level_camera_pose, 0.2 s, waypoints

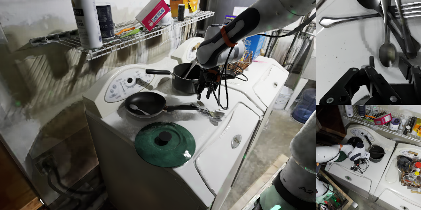R 239 504 771, 1 100 0, -96 1 -28, 47. Camera 548, 1 58 81, 100 -2 0
R560626443501600500404501472047

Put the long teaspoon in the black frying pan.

R559627443500600500405500468040
